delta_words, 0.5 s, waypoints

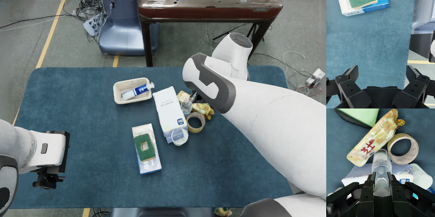R 127 704 354, -25 97 -5, 21 0 -98, 19. L -300 559 70, 2 100 0, 6 0 -100, 85. Camera 874, -1 92 40, 100 1 0

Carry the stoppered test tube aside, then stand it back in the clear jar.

R right 2 near 2 tipaway 0 close 19
